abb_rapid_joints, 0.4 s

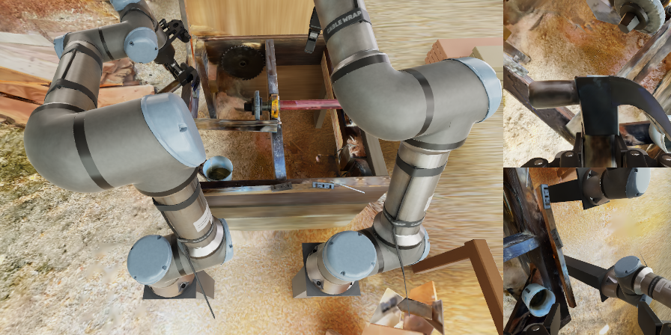R joints -76 -113 -44 -148 113 112, 461 -164 450, -62 26 -74, -73 17 66, 73. L joints -73 -99 -95 -73 78 65, 591 229 239, 11 -19 -98, -76 -65 4, 30. Camera -134 -18 924, 48 1 -88, -1 -100 -2
T_ROB_R: MoveAbsJ [-75.9,-113.2,-44.3,-148.1,113.4,111.5], vmax, fine, tool0;
T_ROB_R: g_MoveTo 73.1;
T_ROB_L: MoveAbsJ [-73.2,-98.7,-95.0,-73.3,77.7,65.3], vmax, fine, tool0;
T_ROB_L: g_MoveTo 30.0;

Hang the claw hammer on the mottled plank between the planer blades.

T_ROB_R: g_MoveTo 73.6;
T_ROB_L: MoveAbsJ [-72.9,-75.5,-109.7,-77.7,69.0,57.2], vmax, fine, tool0;
T_ROB_L: g_MoveTo 0.2;
